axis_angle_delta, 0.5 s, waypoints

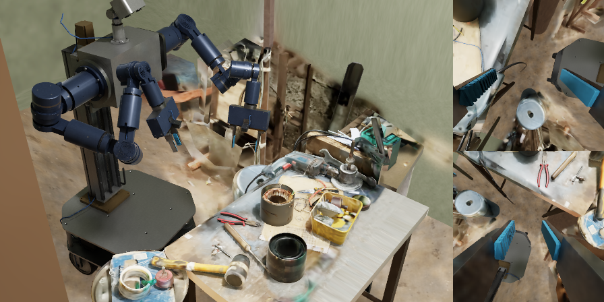R 434 -162 251, 33 9 -94, 27 -96 0, 37. L 569 115 131, 6 -34 -94, -98 -19 1, 92. Base. Head 5 58. Camera 1378 -1421 1295, -42 71 -56, 86 50 0

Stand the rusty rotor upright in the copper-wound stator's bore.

right rotation: 0.91 -0.04 0.41 0.1; gripper: 3.5
left position: 0.0 0.0 0.0; gripper: 9.2
base: 2.5 -0.1 0.2
